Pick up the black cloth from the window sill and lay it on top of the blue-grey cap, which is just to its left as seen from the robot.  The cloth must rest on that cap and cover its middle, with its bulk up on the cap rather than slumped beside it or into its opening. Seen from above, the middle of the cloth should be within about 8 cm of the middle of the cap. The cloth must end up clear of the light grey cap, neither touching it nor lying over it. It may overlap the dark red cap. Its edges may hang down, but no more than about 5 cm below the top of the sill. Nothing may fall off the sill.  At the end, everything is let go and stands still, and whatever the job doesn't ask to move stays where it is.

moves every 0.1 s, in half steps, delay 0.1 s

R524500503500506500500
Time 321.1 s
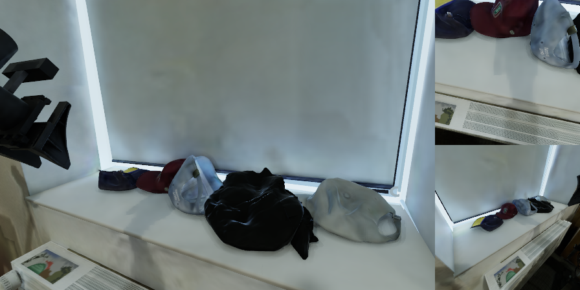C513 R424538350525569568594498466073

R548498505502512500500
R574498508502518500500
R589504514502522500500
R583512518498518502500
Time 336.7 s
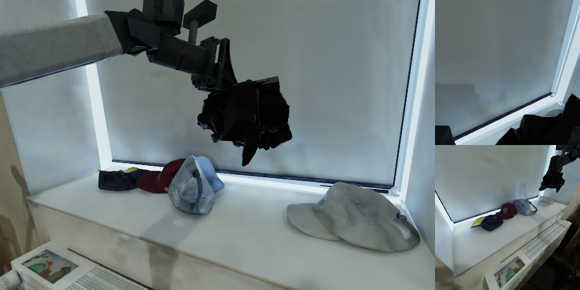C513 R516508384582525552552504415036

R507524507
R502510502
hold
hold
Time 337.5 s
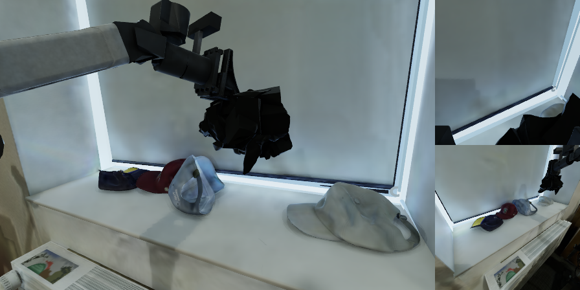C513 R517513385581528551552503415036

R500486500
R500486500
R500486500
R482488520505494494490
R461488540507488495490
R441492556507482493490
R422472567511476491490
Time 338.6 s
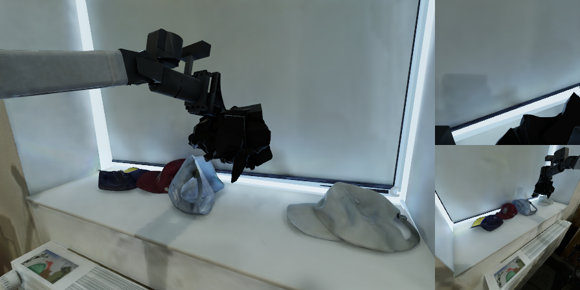C513 R507522399574528561563503422036

R426434552518476486490
R423444558516474488490
R423450554513476489490
R421450557513474489490
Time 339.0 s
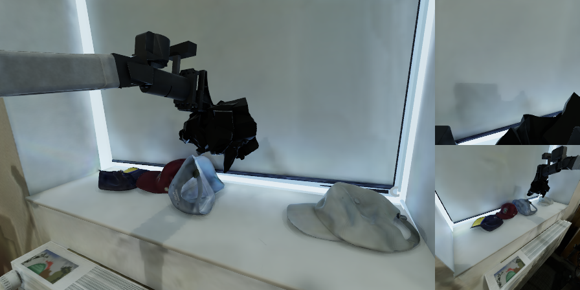C513 R499519409568522570571504429036

R418456563513474489490
R425464558513476491490
R424470564513476491490
R426478568511474491490
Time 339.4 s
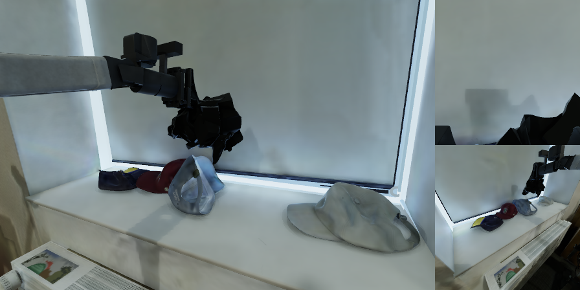C513 R489516418561516578578505438036

R434486567509476493490
R435506571507476495490
R435526571502476496490
R449554555494482501490
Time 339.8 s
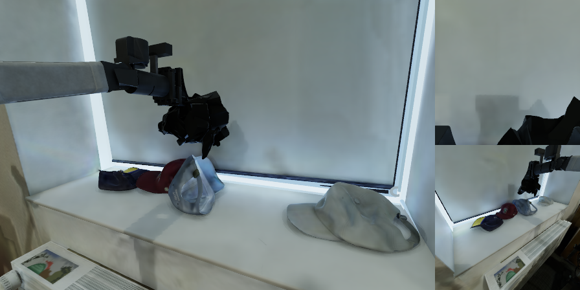C513 R480514427553512584584505447036

R465572540487486505490
R479576526485492506490
R490578515483494506490
R491570511485496506490
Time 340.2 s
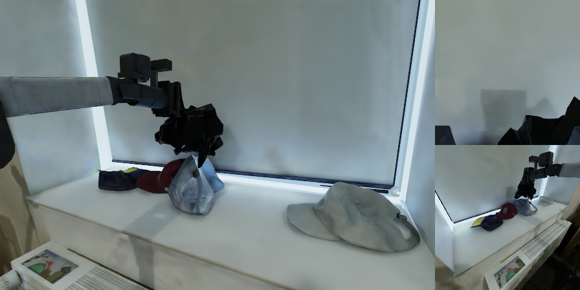C513 R476524433548516586587505451036

R489568507485496504490
R489574505485496504490
R487582505485496506490
R487566505489496505490
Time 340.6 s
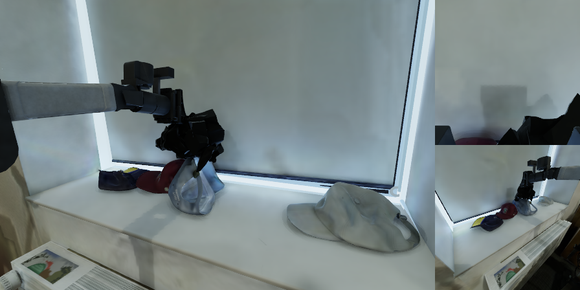C513 R476530433547520586587504451036

R487550505494496503490
R487538505496496504490
R488536503496496504490
R486530502496496504490
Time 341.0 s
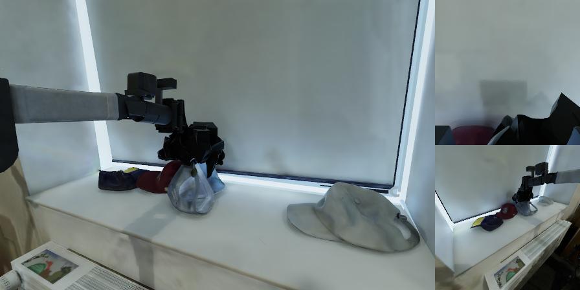C513 R476537433547523585587503451036

R486528502
R486526502
R486526502
R486526500
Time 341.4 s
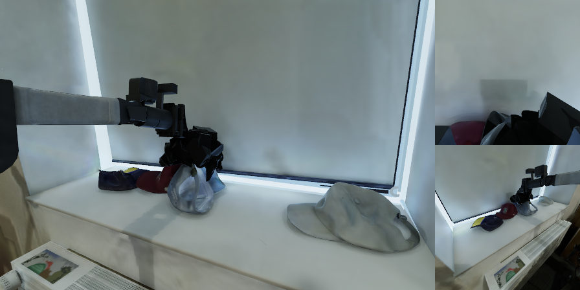C513 R476541433547524585587503451036

R486518500
R486510500
R486498500
R488494501
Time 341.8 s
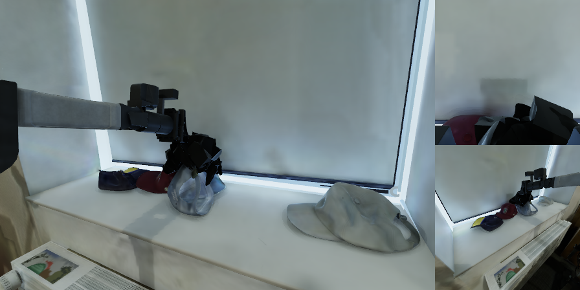C513 R476544433546525585587503451036

R488494501
R488494501
R488492501
R488492501
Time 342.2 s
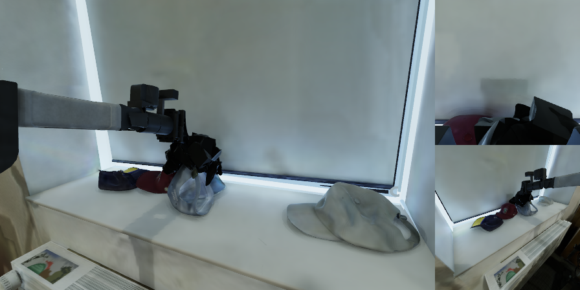C513 R475545433546525585588503452036

R490490501
R490490501
R490488499
R492490499
R494488499
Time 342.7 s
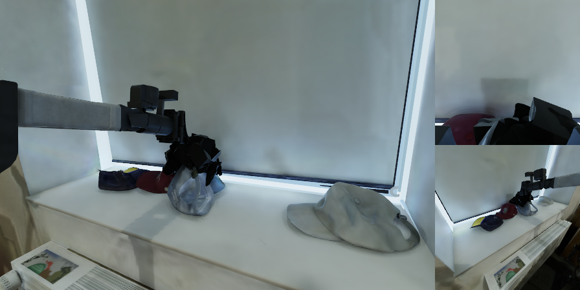C513 R475545433546526585588503452036

R496490502
R498492500
R498492500
R500492500
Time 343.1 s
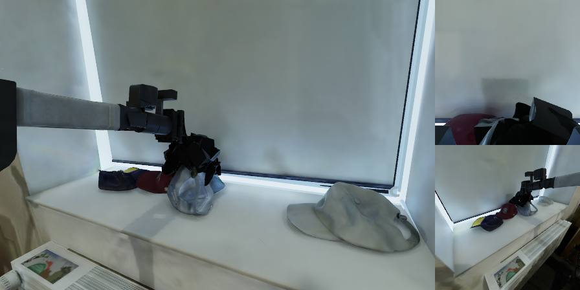C513 R474545433545525586588503453036

R500494498
R500494498
R502494498
R502496498
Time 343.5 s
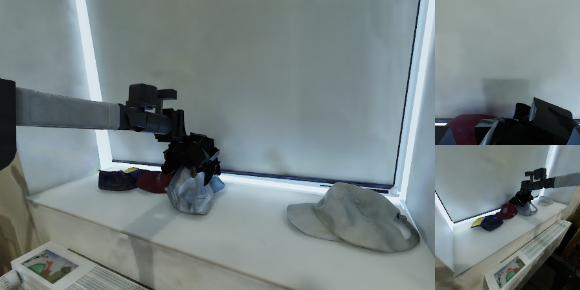C513 R474544433545525586588503453036

hold
hold
hold
R502498498498502500539
R502498498498502500539
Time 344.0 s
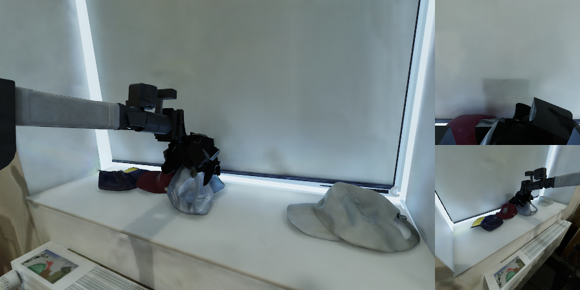C513 R474544433545525586588503453036

R502498500498502500537
R504494500500502500516
R506496501
R506502501
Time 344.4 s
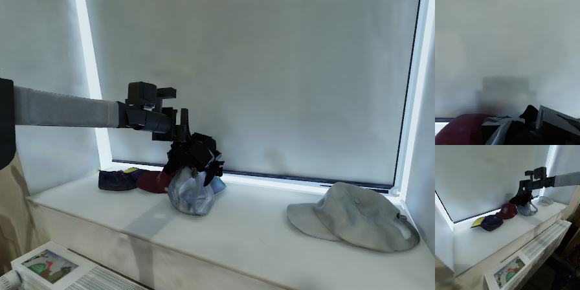C513 R473543433545526586588503453075

R504506500
R504508500
R504508500
R504508500
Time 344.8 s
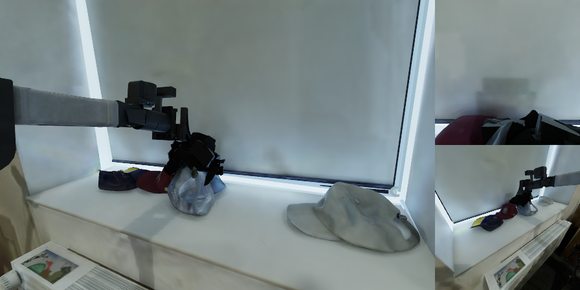C513 R473543433545526586588503453074

R502506500
R504506500
R504506500
R502506500
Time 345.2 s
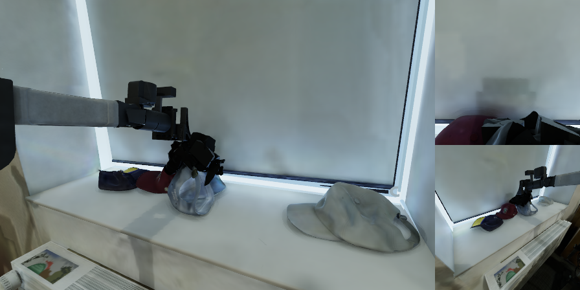C513 R473543433545526586588503453074

R502508500
R502508500
R502508500
R502508500
R502506500
R502508500
R502506500
R502508500
R502506500
R502506500
R502506500
R500506500
R500506502
R500506500
R500506500
R502506500
R500506500
R500506500
R493498489
R491492477
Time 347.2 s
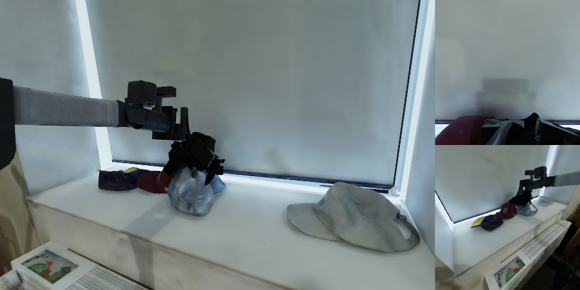C513 R474543433545525586588503453074

R486488468
R484474466
R485456472
R487446474506498497500
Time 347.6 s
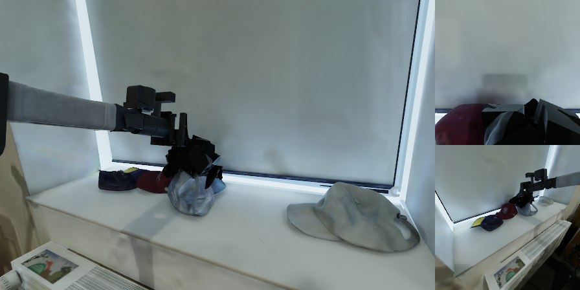C513 R472547430545529584588503452074

R487444476508498497500
R487444476508498497500
R487442476508498497500
R488444481508498497500
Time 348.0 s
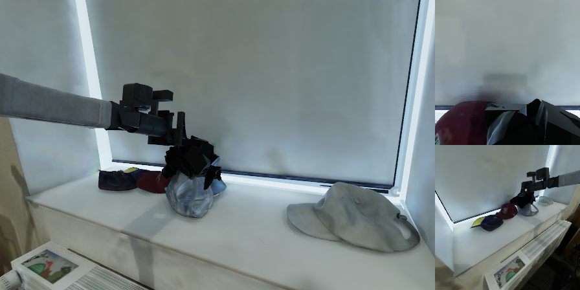C513 R471546427545530584588503452074

R490446485508498497500
R491448489508498497500
R493452489508498497500
R491458489506498497500
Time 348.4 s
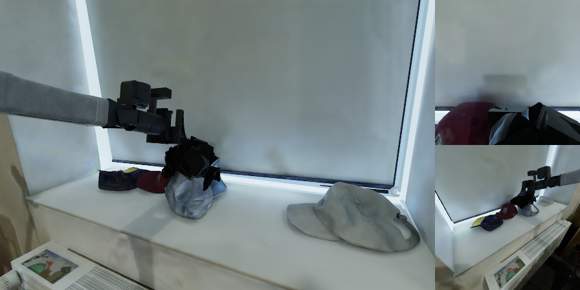C513 R471544426545528585588503452074

R493466491
R494486495
R498510498
R498528500494500503500
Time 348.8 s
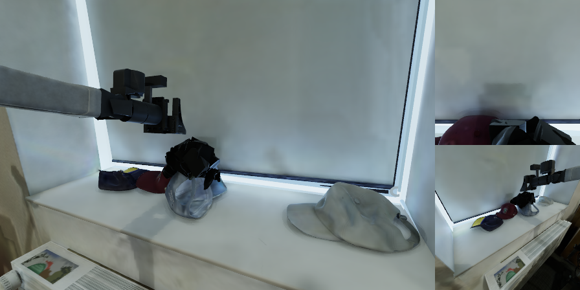C513 R471535426546522586588504452074

R498530500492500503500
R500524500494500503500
R500524500494500503500
R500522500494500503500
R500522500494500501500
R500522500
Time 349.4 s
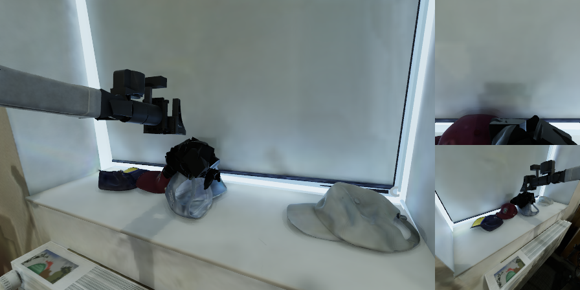C513 R470536425546523586588504452074

R500520500
R500518500
R500516502
R500514502
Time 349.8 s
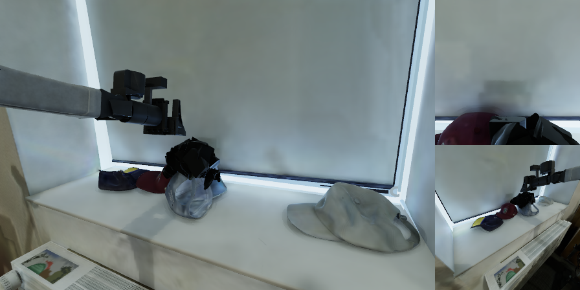C513 R470537425546524586588503452074

R502514502
R502512502
R500508502
hold
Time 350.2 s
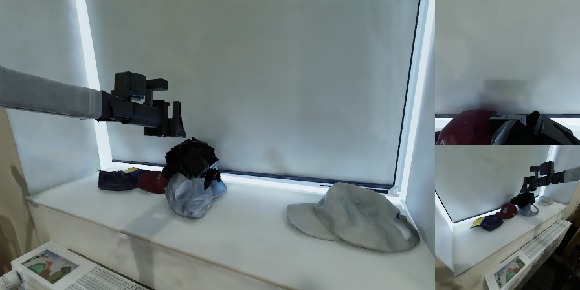C513 R470538425545525585588503452074

hold
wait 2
R490482481
R482468460
R468444430500500502500
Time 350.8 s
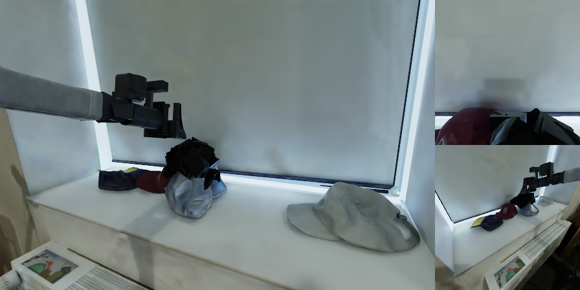C513 R470541424545528585588503452074

R460394411504500498500
R470366432513500495500
R469360434510500497500
R468392430498500502500
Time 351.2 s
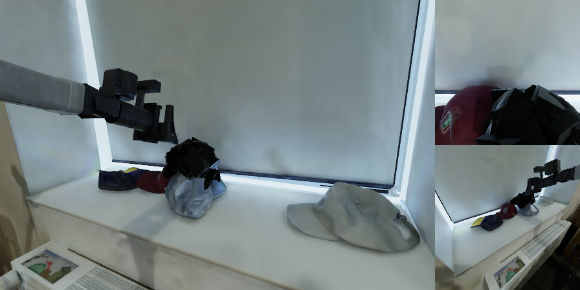C513 R465538413544533583588503452074

R462432413483500508500
R468456428483500508500
R467454424483500508500
R465446421483500508500
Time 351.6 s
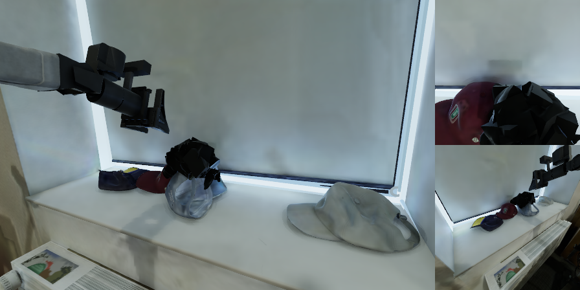C513 R461532404543540581588502452074

R463438419485500508500
R466424426489500505500
R476420447
R479420453502500500500
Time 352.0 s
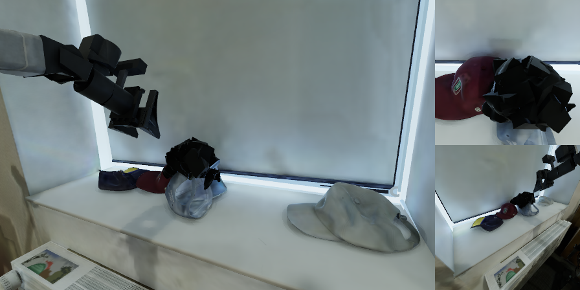C513 R456533394541553574588501452074

R481426458502500500500
R481428460502500500500
R482426464
R484424466506500497500
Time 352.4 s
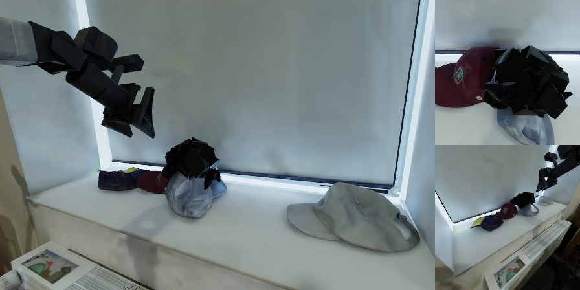C513 R454532389539559571588500452074

R486422468508500497500
R485422470508498497500
R485422470508498497500
R487424474511500495500
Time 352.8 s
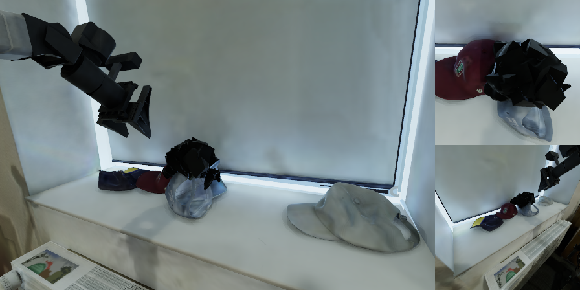C513 R453531386538562569588500452074

R490424479513500495500
R492426483515500494500
R493426487515500494500
R493426487515500494500
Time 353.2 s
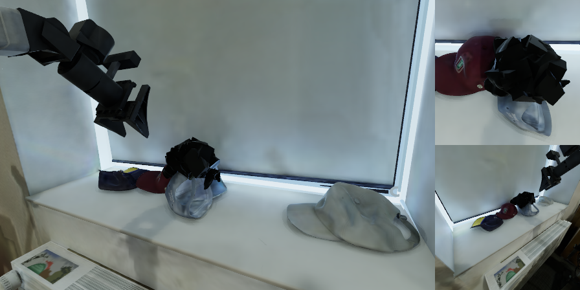C513 R452531384538563568588500452074

R493426487515498494500
R495432491515500494500
R496452496513500495500
R498482500
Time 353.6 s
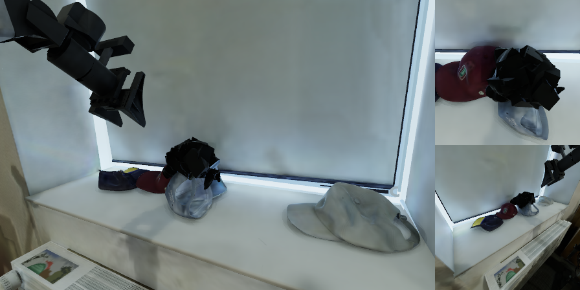C513 R452522383539558571588500452074

R502508504
R503518508
R503518506
R503518506
R503518506
R503518506
R501516506
R501516506
R503516506
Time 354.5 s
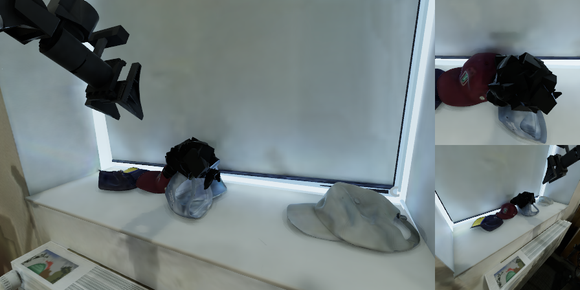C513 R451519383540556572588500452074

R502512504
R502506502
R500502502
hold
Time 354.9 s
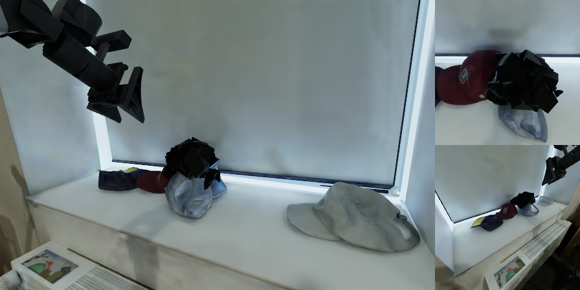C513 R452521383539557572588500452074

hold
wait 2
R522506484498506500500
R546510471498512500500
R565516457498516500500
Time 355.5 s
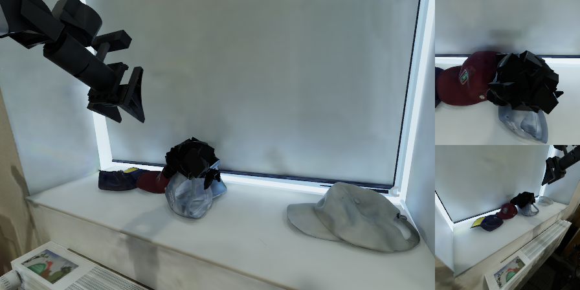C513 R453522383540558571587500451074

R583512447500522500500
R583502445502522498500
R553486462504514496500
R549482463506514497500
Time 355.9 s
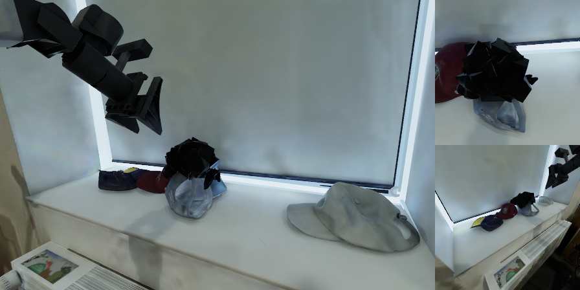C513 R465528375546561564581500442074

R553484460504514496500
R564490451504518496500
R555486456504516496500
R559492457505516494500
